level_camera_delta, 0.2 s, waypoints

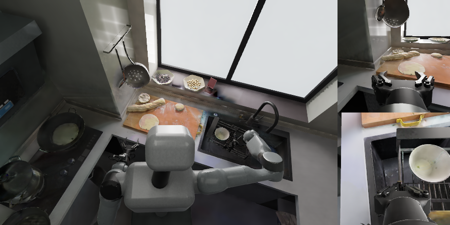R 503 1361 589, -30 94 15, 48 2 88, 11. L -247 1224 593, 11 30 95, 99 -1 -11, 89. Camera 1377, 2 83 56, 100 -2 0

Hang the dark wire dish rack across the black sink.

R469458527503512502489
